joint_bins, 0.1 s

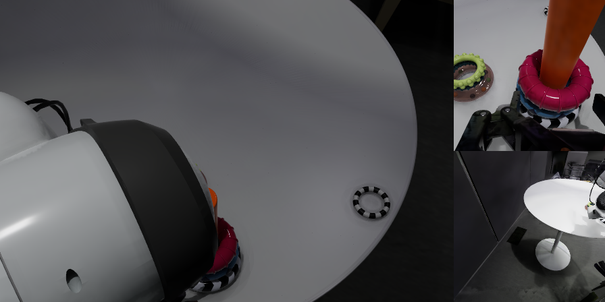R joints 12 23 -3 -138 -78 124 -21, 456 -107 65, 14 -82 -56, -99 -16 0, 88. Camera 11 -14 950, 55 -19 -81, -33 -94 0

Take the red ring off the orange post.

128 128 128 128 128 128 128 255
